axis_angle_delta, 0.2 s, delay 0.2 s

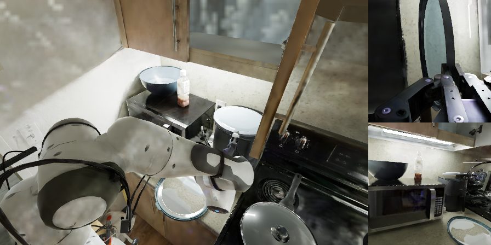R 637 -191 350, 97 19 12, -11 -6 99, 11. Camera -5 -322 883, 68 42 -61, 53 -85 0

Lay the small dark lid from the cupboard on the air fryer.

position: 1.2 -0.9 0.6; rotation: -0.42 -0.88 -0.21 3.7; gripper: 0.0
